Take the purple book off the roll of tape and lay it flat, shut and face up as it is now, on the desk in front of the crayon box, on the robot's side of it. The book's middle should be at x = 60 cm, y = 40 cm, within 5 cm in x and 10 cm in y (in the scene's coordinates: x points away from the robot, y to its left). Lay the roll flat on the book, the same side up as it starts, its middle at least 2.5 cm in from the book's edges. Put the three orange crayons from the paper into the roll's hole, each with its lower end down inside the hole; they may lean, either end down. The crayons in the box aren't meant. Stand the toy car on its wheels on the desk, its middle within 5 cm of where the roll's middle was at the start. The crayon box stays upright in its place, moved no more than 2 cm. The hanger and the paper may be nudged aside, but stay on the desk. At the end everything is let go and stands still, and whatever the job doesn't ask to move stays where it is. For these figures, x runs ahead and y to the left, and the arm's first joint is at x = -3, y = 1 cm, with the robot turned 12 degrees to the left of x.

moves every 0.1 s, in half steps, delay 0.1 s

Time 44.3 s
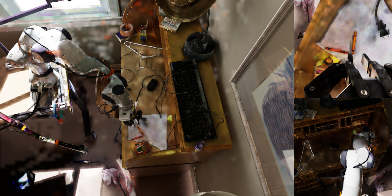C564 R484808353520595475580499560022e381694422

R527508492494494499500
R525508492494494499500
R522508491494496499500
R517506492
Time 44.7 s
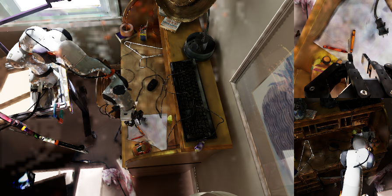C564 R486809352521595475579499561022e382696422

R508502492
R503498493
R499496494
R495494497
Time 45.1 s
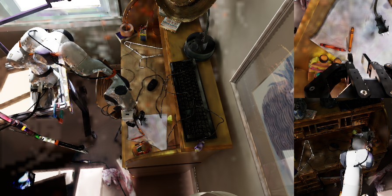C564 R488810352521594474578500562022e383698422

R494496499
R494498501
R495498503
R495498503
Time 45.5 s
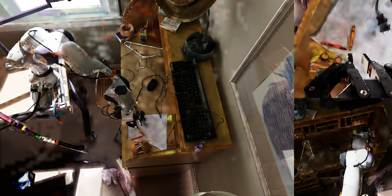C564 R488810351521594473578500562022e383698422

R495498503
R495498505
R495498505
R494520508
R490542511
R488566511502504501500
R490584511
R497588507
R501584504
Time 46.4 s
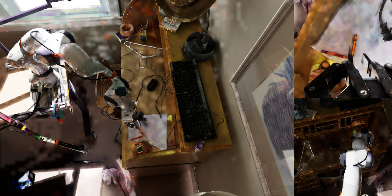C564 R486817353519594473579501562022e384701422

R507572503
R510560500
R516538498
R518522496
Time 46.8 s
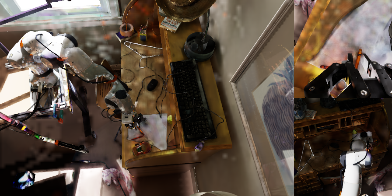C564 R484827354519594473579502562022e386706422

R519510495
R518506496
R516506496
R514508497
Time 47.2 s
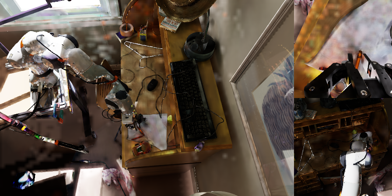C564 R485828353519594473579502562022e387707421

R512508497
R510508498
R506506499
R504502499
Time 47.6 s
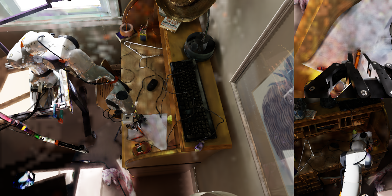C564 R486829353520594473579501561022e387708421

hold
hold
hold
R497500505
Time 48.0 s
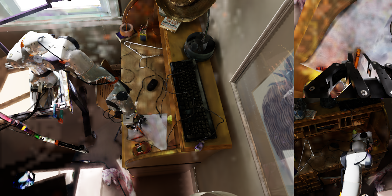C564 R487829353520594473579500561022e387709420

R497500505
R497500505
R497500503
R497500503
R497500503
R497500503500500500478
R497500503500500500478
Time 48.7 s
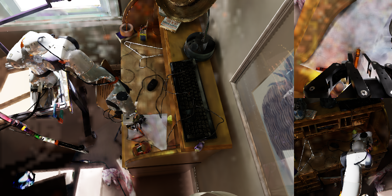C564 R487829353520594473580500560020e387709420

R497500503500500500481
R497500503500500500490
R497500503500500500494
R497500503500498500494
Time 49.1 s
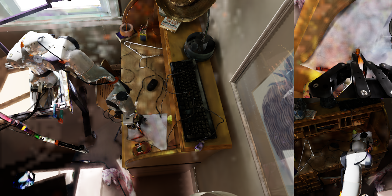C564 R487829353520594473580500560006e387709420

R497500503498498500494
R497500503
R497500503
R497500503
R497500503
